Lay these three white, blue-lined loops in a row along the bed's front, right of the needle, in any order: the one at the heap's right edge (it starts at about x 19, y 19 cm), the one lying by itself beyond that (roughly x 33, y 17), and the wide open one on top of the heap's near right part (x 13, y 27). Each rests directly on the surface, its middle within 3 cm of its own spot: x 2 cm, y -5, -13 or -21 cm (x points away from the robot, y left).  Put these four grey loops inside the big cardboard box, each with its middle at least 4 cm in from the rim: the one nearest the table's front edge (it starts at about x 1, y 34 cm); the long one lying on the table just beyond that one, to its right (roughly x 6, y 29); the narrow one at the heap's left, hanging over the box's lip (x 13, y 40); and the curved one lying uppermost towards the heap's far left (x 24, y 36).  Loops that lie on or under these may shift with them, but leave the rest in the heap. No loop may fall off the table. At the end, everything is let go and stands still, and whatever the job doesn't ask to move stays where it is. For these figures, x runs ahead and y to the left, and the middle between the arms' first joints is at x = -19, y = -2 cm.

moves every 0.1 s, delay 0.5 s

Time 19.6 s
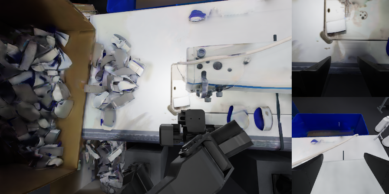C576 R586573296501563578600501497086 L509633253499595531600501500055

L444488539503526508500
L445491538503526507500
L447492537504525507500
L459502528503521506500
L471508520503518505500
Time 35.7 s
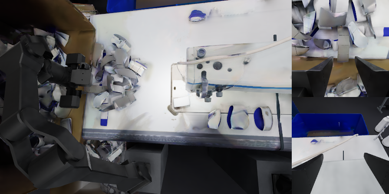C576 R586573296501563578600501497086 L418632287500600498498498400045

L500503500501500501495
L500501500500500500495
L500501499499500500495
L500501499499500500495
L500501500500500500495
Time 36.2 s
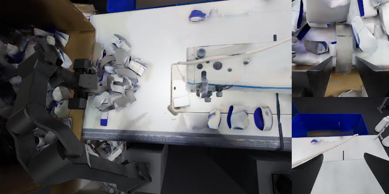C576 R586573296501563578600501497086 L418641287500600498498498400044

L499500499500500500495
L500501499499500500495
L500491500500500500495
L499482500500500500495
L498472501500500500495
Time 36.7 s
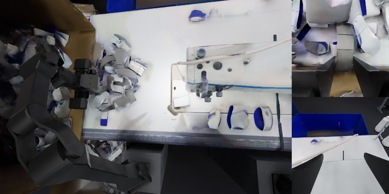C576 R586573296501563578600501497086 L418642288500600499498499400032

L497467501501500500508
L497469501
L497474500
L499486501
L500495500
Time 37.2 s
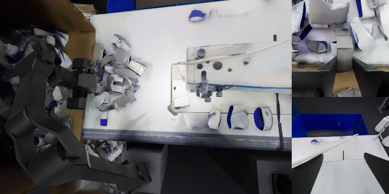C576 R586573296501563578600501497086 L418638287500600498498498400026

hold
hold
L501498501
hold
hold
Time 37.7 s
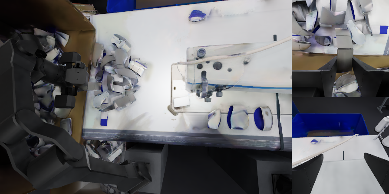C576 R586573296501563578600501497086 L417627287500600498499498400027

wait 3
L488498504503498503500
L477497509507496506500
L462499513509494508500
L454501515509494507500
L450505515507495506500
L450509515505496505500
L461514512503497503500
L472516510503498502500
L484517507
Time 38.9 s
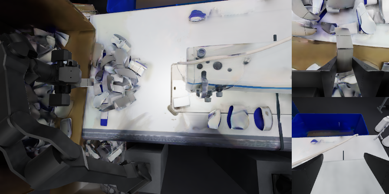C576 R586573296501563578600501497086 L406626291493599508504508400027

L491519505
L497512502499501499516
L500505500499501499516
L500500500500500500508
hold
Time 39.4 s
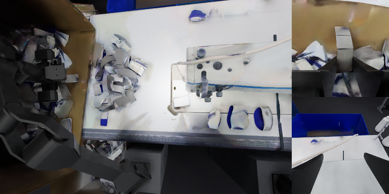C576 R586573296501563578600501497086 L387633298485598514509516402027

hold
hold
hold
hold
L503486497
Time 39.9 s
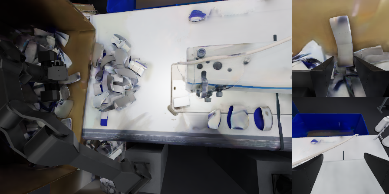C576 R586573296501563578600501497086 L385637299486598514508516402041

L506475494
L519472489500497499508
L534477485500495498508
L550492480499492497500
L560501478499491496500
L564506477498490496500
L563506476498490496500
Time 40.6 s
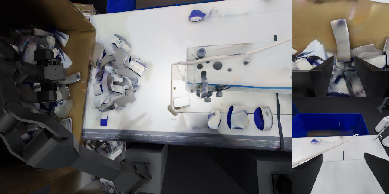C576 R586573296501563578600501497086 L387630297486598514509516402044

L563506476499490496500
L563506477499490496500
L561507477499490496500
L559508478499490496500
L544510482499491497500
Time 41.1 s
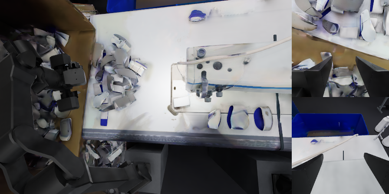C576 R586573296501563578600501497086 L414627287490599510524512404049

L532512488499492497500
L515508495500496498500
L504502499
hold
hold
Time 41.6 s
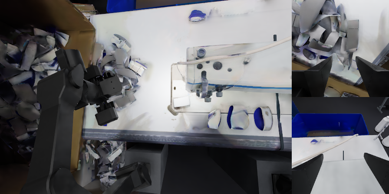C576 R586573296501563578600501497086 L444630276494600506540508409049

hold
hold
L500509500500504500500
L501519499500508500500
L501523500500507500500
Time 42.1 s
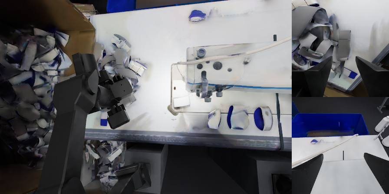C576 R586573296501563578600501497086 L450632273496600505545507411049

L501522500499504500500
L500520501
L500519501
L499511501500500500495
L500504500500500500495
L500502499500500500495
L500501499500500500495
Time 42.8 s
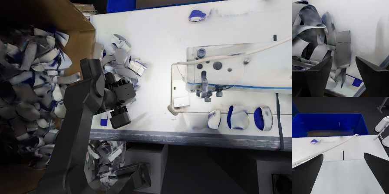C576 R586573296501563578600501497086 L450641273496600506538507408049

L500501499500500500495
L500501499500500500495
L501501499500500500495
L500500500500500500495
L500500500500500500495
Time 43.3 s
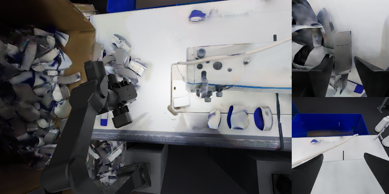C576 R586573296501563578600501497086 L450645274496600506537507408039

L500500501500500500495
L500489500500500500495
L499477500500500500495
L498467500500500500495
L498462500500500500495
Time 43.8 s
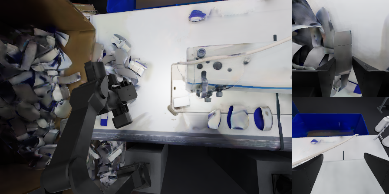C576 R586573296501563578600501497086 L450645273496600506537507408029

L499464501501500500495
L499470500500500500508
L500484500
L500494500
hold
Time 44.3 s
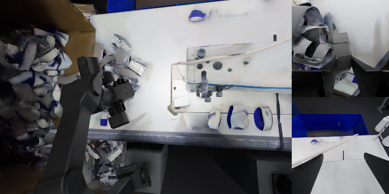C576 R586573296501563578600501497086 L450635274496600505537507408025

hold
L488499508502495500500
L477499517504490500500
L461498529507482500500
L452497537509476500500
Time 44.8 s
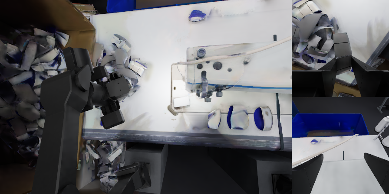C576 R586573296501563578600501497086 L449626274496600506538507408025

L445497541509473500500
L445498541509474500500
L445499540509475500500
L446500539509476500500
L449505536505485500500
L452508534502495500500
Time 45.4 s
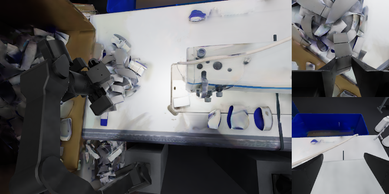C576 R586573296501563578600501497086 L433625287493599514561515422025

L460513528
L469516523
L482519515
L490520510
L497514504500500499520
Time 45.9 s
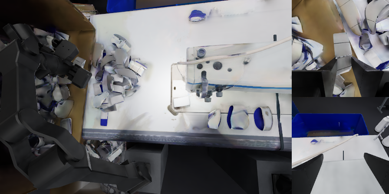C576 R586573296501563578600501497086 L406627307486597522584523451025

L499505501500500500520
L500500500500500500510
hold
hold
hold
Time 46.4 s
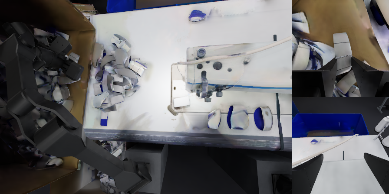C576 R586573296501563578600501497086 L394636315486597522584523451030

hold
L503488497
L505476493
L520470496498504498512
L533474498495507497512
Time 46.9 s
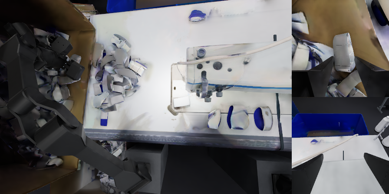C576 R586573296501563578600501497086 L394636315486597522584523451044

L552487504491512495500
L561495508489515494500
L564502510488517493500
L561504510489516493500
L545507507492511495500
L532511505494508497500
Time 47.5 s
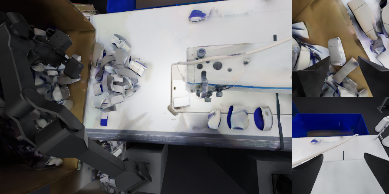C576 R586573296501563578600501497086 L404626314491598518581518444056

L515508502497504499500
L505502501
hold
hold
hold
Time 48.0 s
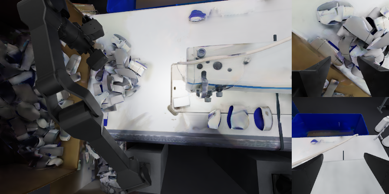C576 R586573296501563578600501497086 L432627318503600501566499425055

hold
L499509501501499500500
L499518502501498499500
L498523502
L499522502
L501520501
L501518501
L501510500500500500495
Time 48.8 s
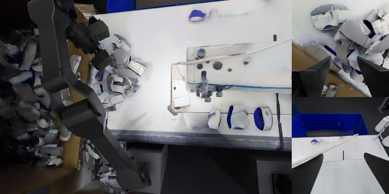C576 R586573296501563578600501497086 L434631318504600500564497423055

L500504499500499500495
L500502499499499500495
L500502499499500500495
L500501500500500500495
L501501500500500500495
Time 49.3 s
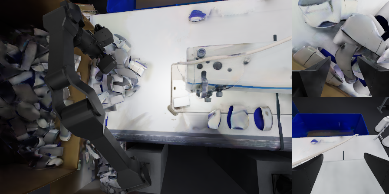C576 R586573296501563578600501497086 L434640318504600500565497424054

L500489499500500500495
L499476499500500500495
L498469499500500500495
L498468498500500500495
L498482498500500500495
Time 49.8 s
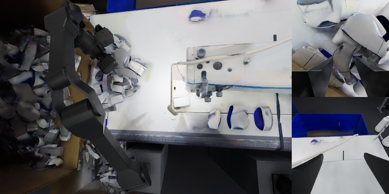C576 R586573296501563578600501497086 L434641318504600500566497425043

L499494499500500500508
hold
hold
hold
hold
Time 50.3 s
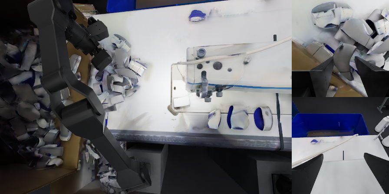C576 R586573296501563578600501497086 L434630318504600500566497425041

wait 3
L487499506506497504500
L473498513512495507500
L454496520521491513500
L442494525527488517500
L441497525521491512500
L442501520511495506500
L454506516505498503500
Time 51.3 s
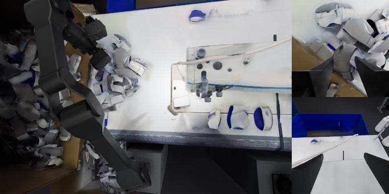C576 R586573296501563578600501497086 L431629319501600505567503426041

L463512516504499503500
L477516514
L488518511
L495512505500500500515
L499503502500500500515
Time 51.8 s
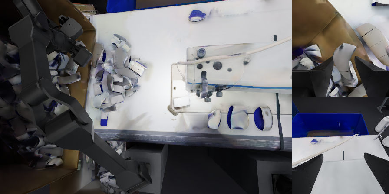C576 R586573296501563578600501497086 L403629331480592533573536441041

L499499500500500500508
hold
hold
hold
hold
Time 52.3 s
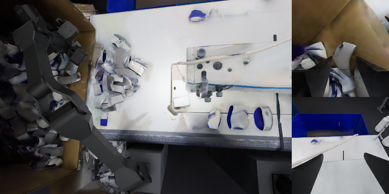C576 R586573296501563578600501497086 L394636336478591535572539443053

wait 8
L504489495
L506477490
L514467483
L520465478
L519470480
L517477483
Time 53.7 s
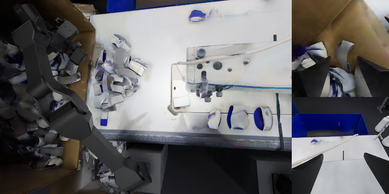C576 R586573296501563578600501497086 L394635335478591535572539443055

L509490491
L503498496
hold
hold
hold
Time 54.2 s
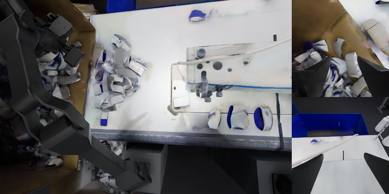C576 R586573296501563578600501497086 L402620327479591535572539442055

hold
hold
hold
hold
hold
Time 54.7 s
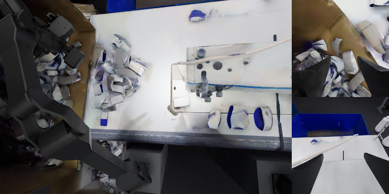C576 R586573296501563578600501497086 L403619326479591535572539442055

hold
hold
hold
hold
hold
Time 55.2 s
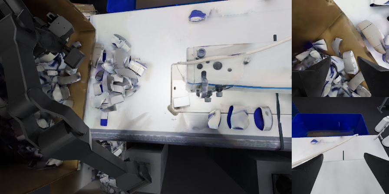C576 R586573296501563578600501497086 L403619326479591535572539442055

hold
hold
hold
hold
hold
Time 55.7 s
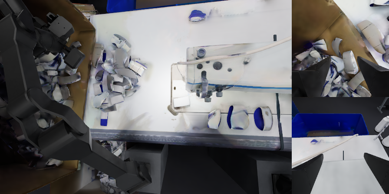C576 R586573296501563578600501497086 L403619326479591535572539442055

done
